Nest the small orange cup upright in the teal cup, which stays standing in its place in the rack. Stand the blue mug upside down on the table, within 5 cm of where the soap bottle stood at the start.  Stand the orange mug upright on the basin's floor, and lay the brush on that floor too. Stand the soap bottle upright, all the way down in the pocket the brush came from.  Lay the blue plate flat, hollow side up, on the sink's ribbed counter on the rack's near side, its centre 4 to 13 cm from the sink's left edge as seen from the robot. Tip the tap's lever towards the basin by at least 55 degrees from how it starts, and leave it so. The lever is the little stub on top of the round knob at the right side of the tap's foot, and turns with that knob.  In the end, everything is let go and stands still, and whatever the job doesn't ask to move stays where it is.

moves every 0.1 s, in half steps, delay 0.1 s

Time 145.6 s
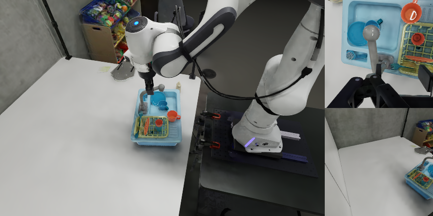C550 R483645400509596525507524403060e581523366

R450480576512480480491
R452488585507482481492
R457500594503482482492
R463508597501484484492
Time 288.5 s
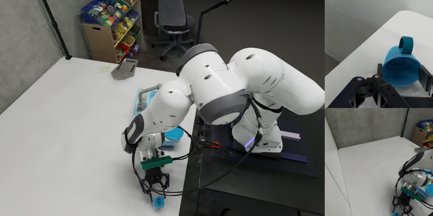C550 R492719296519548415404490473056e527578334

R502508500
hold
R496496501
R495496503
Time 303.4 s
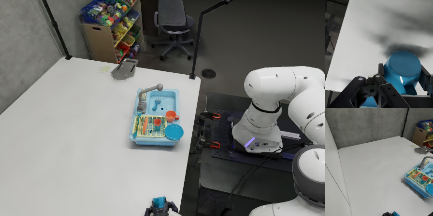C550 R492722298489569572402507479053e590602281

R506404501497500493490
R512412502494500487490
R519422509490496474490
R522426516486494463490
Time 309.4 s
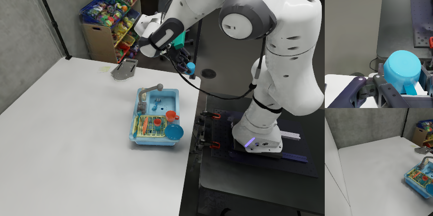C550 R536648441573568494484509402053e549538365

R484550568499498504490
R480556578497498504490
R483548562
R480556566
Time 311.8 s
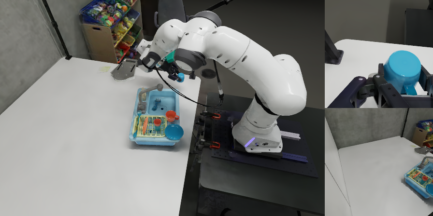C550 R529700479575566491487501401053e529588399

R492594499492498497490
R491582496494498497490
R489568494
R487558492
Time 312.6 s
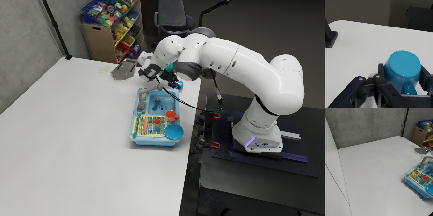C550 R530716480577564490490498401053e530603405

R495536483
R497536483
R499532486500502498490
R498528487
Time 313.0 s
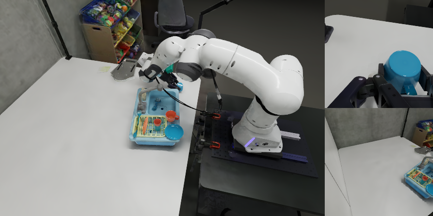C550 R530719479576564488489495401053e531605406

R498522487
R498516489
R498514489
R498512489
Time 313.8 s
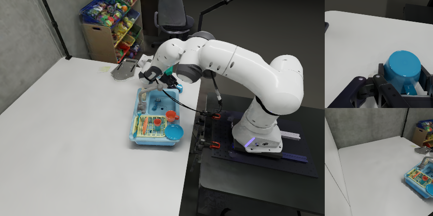C550 R529723478576564488488496401053e531608407

R500498500
hold
R500496500
hold
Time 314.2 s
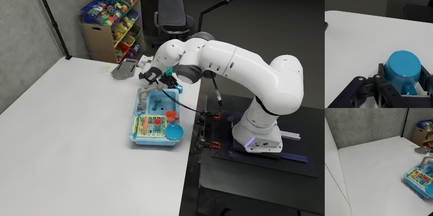C550 R529723478576563488488496401053e531608407

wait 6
R502498500500500500520
R502498500500500500520
R502498500500500500520
R502498500500500500514
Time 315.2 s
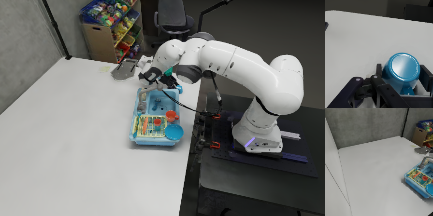C550 R529723478577563488488496401063e531608406

R502498500500500500505
hold
hold
hold
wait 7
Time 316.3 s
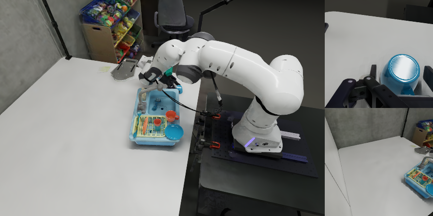C550 R529722478577563488488496401073e531607406

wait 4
R503486492498500500500
R507472485496500497500
R507454485
R506442487
R506428491495496507500
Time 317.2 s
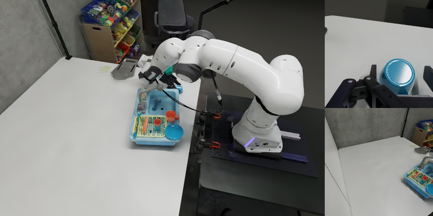C550 R530719477577563488487496401073e530604405

R506420491491494515500
R502414488491492529500
R501410484493490541500
R502420466493488550500
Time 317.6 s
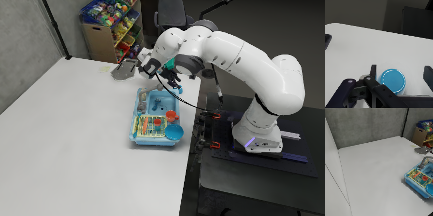C550 R529708477572569489492493401073e530588401

R504428446493486554500
R508448418493486554500
R510462400492486555500e580326459
R506472387493486554500e589342465
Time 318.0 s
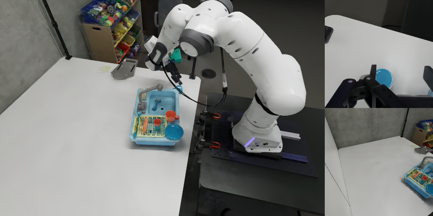C550 R530699471555583492502489401073e536566396

R502476383490488555500
R498476410492490543500
R494476418492492543500
R490476421492492543500
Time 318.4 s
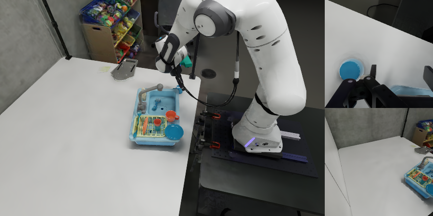C550 R531699456540591491510486401073e544551392

R489480433493492539500
R488478429493492539500
R487478427493492539500
R486478430493492539500
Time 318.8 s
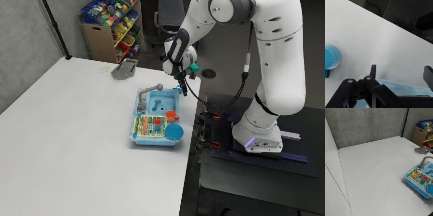C550 R531698441523597488518483403073e554541389

R482474430493492537500
R480470429495492538500
R476468431498490536500
R471462432500490533504
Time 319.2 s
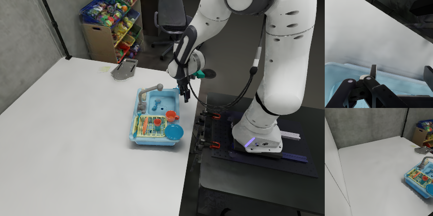C550 R529697426509598484527482405073e561535387

R469458434501492531500
R465456435503492529500
R472462463502496521500
R465458469507496517500
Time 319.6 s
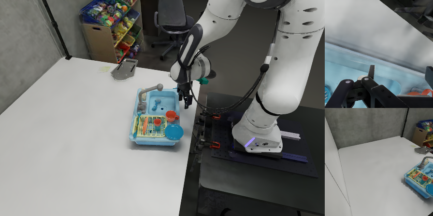C550 R526693412499598482534484407077e567531383

R454452472509498516500
R443450468509496516500
R436446462512498514500
R435446468512500512500
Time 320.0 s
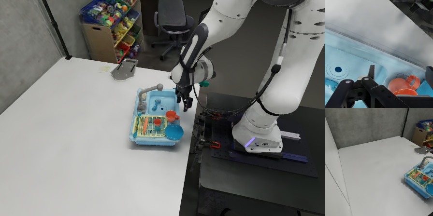C550 R523690406496599485539487409077e571528378

R437450475510502510500
R453462492508504510500
R458468499509504508500
R461472503507504507500
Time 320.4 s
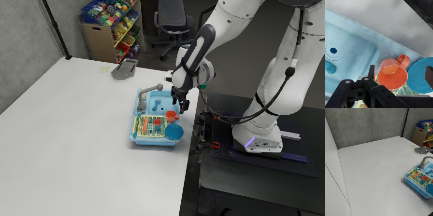C550 R517685399493599488541492409077e575526373

R459474503507504507500
R459474503507504507500
R462476506507504507500
R464478506507504507500
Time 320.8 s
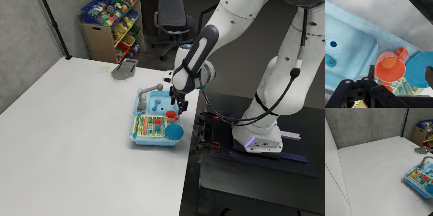C550 R515683397492599489542494409077e576525372

R464480506506502509500
R462480506506502509500
R464480506505502509500
R468482509505504509500
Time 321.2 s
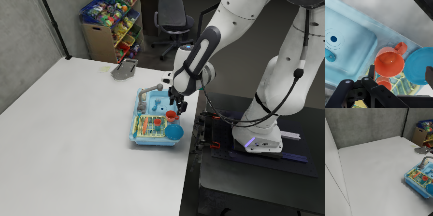C550 R513682396491599491544496410077e576525371

R472482511503506507500
R473484514503506507500
R473484514503508507500
R473484516503508507500
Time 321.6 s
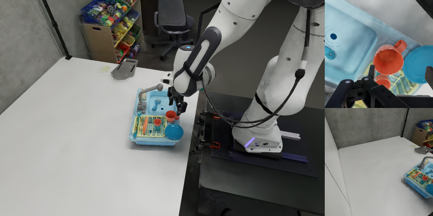C550 R512682395490599492544497410077e576525371

R473484516503506507500
R476486512501506506500
R480490509
R487496506
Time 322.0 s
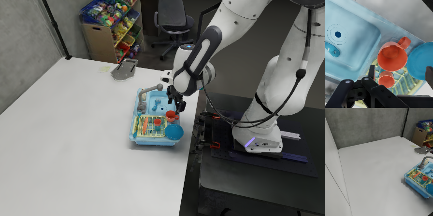C550 R510680396487599493542499409077e577525370

R493500505
R497504504
R500504502
R502504502
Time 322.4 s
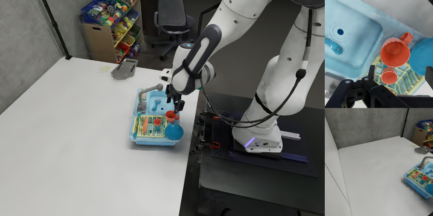C550 R509679397486599493541499409077e577524370

R502506502
R502506502
R502506500
R502504500
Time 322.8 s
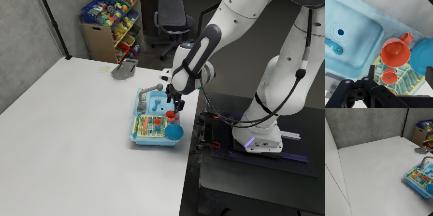C550 R509680397486599493541499409077e577525370

R500504500
hold
hold
hold
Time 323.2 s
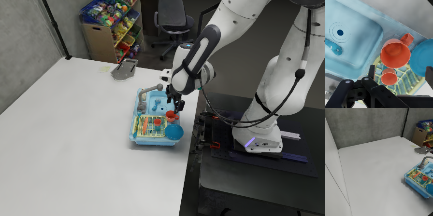C550 R509680397487599493541499409077e577525370

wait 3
R508492501496502497500
R516482503492504497500
R521484506489506494500
R522484512489508494500
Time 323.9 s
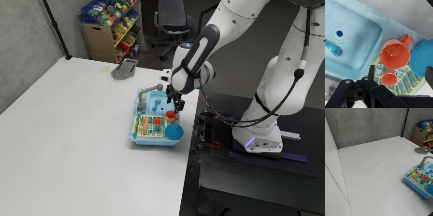C550 R510680397488599491540497408077e577525371

R511500508497510495500
R497514504505510495500
R481532493513510494500
R467546490519512493500
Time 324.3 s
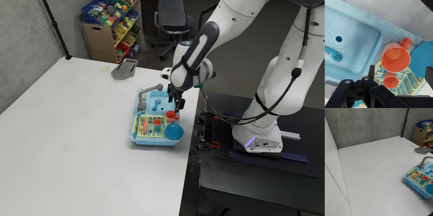C550 R510681399489599491536495407077e575525372

R470544489517510495500
R479548492513508496500
R490546500507506497500
R497540508504506499500
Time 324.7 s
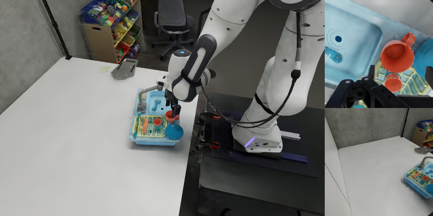C550 R507686396492600497534500406077e569528372

R499536508504504499500
R499530504
R498526500
R498522498500504500500
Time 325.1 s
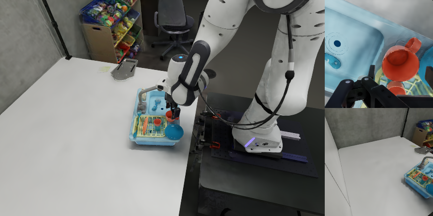C550 R508692397493600498533501406077e563531374

R500520498
R502518498500502498500
R502516500
R500512500
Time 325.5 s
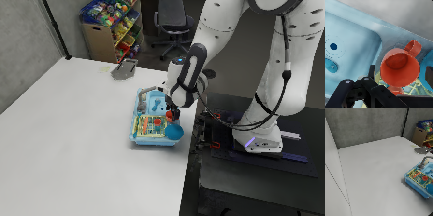C550 R508695396494600497532499405077e561532375

R498506500
hold
hold
R498500500502502500460
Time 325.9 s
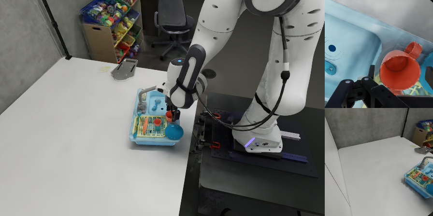C550 R508695396495600497532499405077e560533376

R500500500502502500460
R500502500502502500460
R500500500502502500460
R504502501500502500460
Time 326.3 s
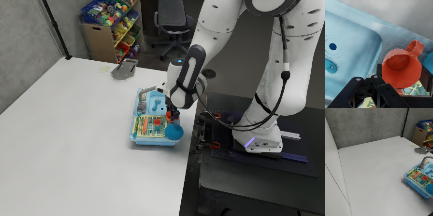C550 R508695396494600498532500405056e560533375

R504502501500502500460
R504502501500502500460
R504502501500502500460
R506502501
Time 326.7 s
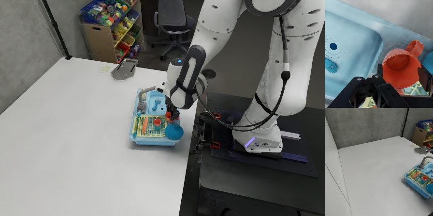C550 R508695396494600498532500405056e560533375

R506502499
R506502499
R504502499
R521492494497500493490
R537482486496500489490
R539460487496498489490
R535438486496498489490
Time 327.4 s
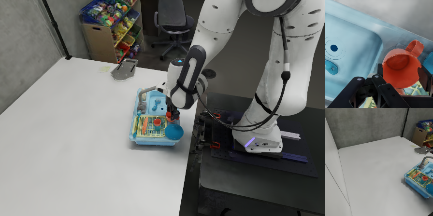C550 R510695396496600499531500405056e561532374

R518416491497498495490
R503398494
R491400496499498506490
R486406498501498508490
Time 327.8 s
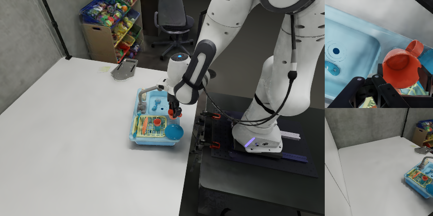C550 R510687397497600499531500405056e568528372

R493430495499498506490
R501452492
R508468491
R508478491
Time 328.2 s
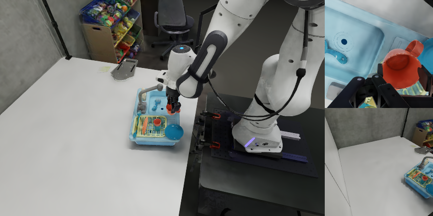C550 R508680398493600500531502405056e576525370

R508480491
R505480493
R503484496
R502490498
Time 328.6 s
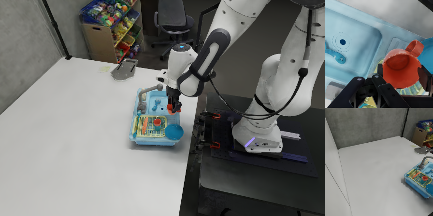C550 R509678397495600499532500405056e578524370

R500496500
hold
R500504500
R500504502
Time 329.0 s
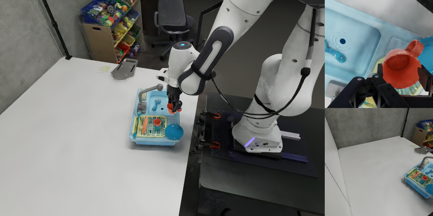C550 R510677396494600498532500405056e580524370

R498504502
R498504502
R498504502
R498504502
R498504502
R498504502
R499502506500506500490
R500498510500512502490
R508498536498518502490
R516496560496522501490
R522498583493522503490
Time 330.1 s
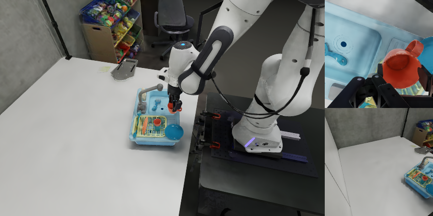C550 R511677399494600498525500403056e580524371

R522502595493520503490
R519506597491516503490
R503518596497518504490
R489528596501518504490
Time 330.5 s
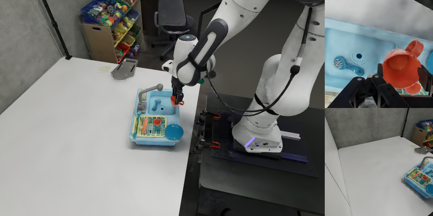C550 R515677413492600496514498401056e579524373

R480532588503518505490
R461540584507516505490
R447544584509514506490
R434548584511512506490
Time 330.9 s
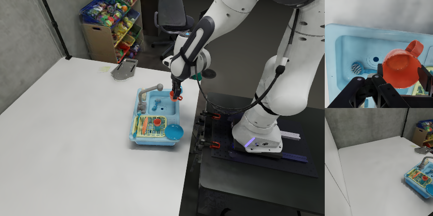C550 R512680422490599498505498400056e573527376

R441542567509508506490
R449562556506508503490
R459580546504510501490
R467578537502510500490
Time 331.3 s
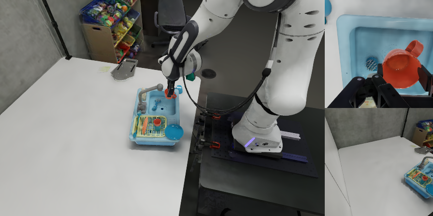C550 R505686431489599502498501400056e562533381

R477590528502510500490e431562557
R484590520500508500490e441562557
R489578514500508500490
R494568509500508500490
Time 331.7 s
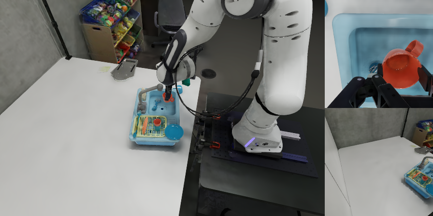C550 R504698433491600502494501400056e554540386

R493558507500506502490
R491550503
R491540505
R493534505
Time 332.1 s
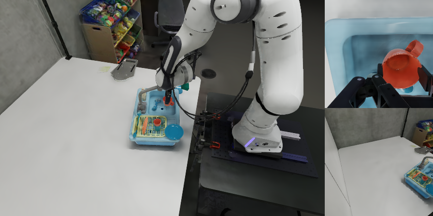C550 R504705433492600501492500400056e550544390

R495530505
R495528503
R497528504502500502490
R500528502
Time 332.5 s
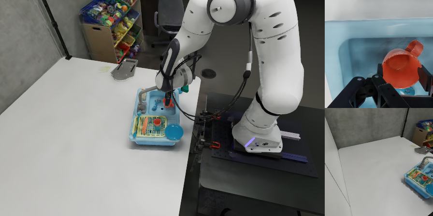C550 R504707433492600501491500400056e548546392

R500528502500500502490
R498522502
R497518504
R495512503
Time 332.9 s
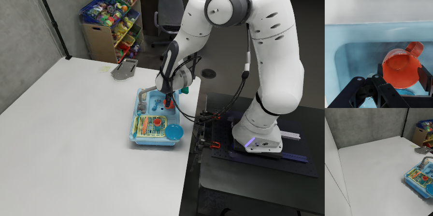C550 R505710432493600500491500400056e547548393

R495510503
R495508503
R495508503
R497508504
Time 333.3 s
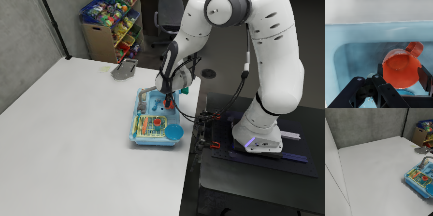C550 R504710432492600500491500400056e547549394

R499506504
R500504502
hold
R500502500500500498521
